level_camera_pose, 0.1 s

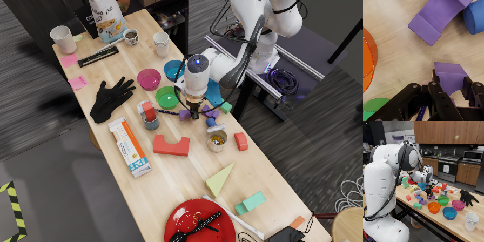R 46 919 509, -1 100 0, 9 0 -100, 31. Camera 962, -1 89 46, 100 1 0
R511730377499600500509500400031

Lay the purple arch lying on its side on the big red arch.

R513722377501600500508500400000
